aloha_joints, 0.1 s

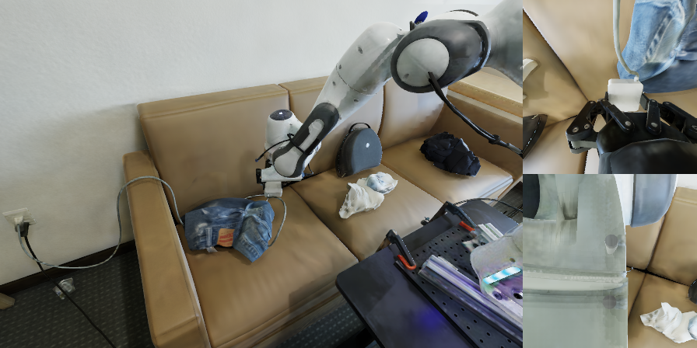R joints 21 67 -2 -89 -10 159 51, 617 211 145, 7 -5 -100, 41 91 -2, 69. Camera 43 607 835, 64 -38 -67, -46 -89 6
[0.366, 1.171, -0.030, -1.557, -0.167, 2.781, 0.899, 0.78]

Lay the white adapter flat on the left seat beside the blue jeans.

[0.402, 1.055, -0.069, -1.807, -0.114, 2.916, 1.047, 0.32]
